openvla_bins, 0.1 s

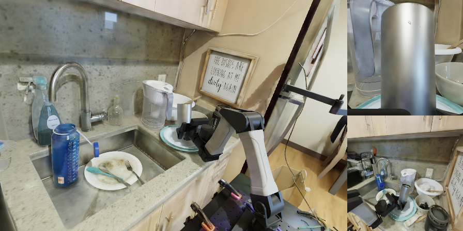R 51 81 969, -42 -53 74, 88 -4 47, 69. Camera 502, 17 -90 -40

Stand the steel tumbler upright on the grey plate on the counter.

128 130 128 128 128 128 227
